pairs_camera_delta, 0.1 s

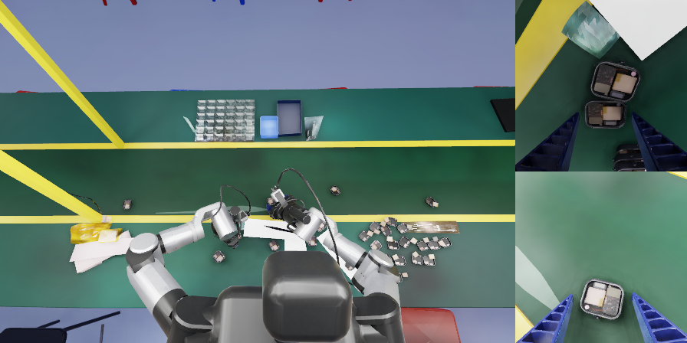R 70 134 1307, -48 -26 84, 77 -59 26, 66. L -128 292 1237, 2 42 91, 67 67 -33, 60. Camera 1259, -2 -42 -91

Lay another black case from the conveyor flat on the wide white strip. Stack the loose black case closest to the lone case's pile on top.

R: position x=+1 y=+3 z=+4 rotation rx=-0.1 ry=+0.2 rz=-0.2 | L: position x=+0 y=+2 z=+4 grip=-1
